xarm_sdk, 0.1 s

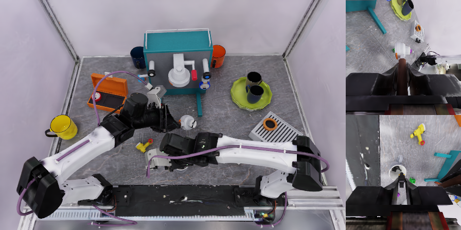R 115 9 143, 21 40 -89, 94 17 30, 19. L 225 25 196, 40 -78 -48, -48 -63 61, 22. Camera -162 11 952, 49 3 -87, 1 -100 -2
right.set_servo_cartesian([114.7, 9.1, 143.2, 161.6, -20.1, 107.0])
right.set_gripper_position(195)
left.set_servo_cartesian([224.8, 25.0, 195.7, 128.1, -38.8, 1.3])
left.set_gripper_position(222)

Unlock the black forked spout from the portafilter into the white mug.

right.set_servo_cartesian([113.9, 3.4, 138.6, 162.0, -17.5, 108.0])
right.set_gripper_position(0)
left.set_servo_cartesian([224.7, 25.0, 195.6, 128.2, -38.7, 1.2])
left.set_gripper_position(0)
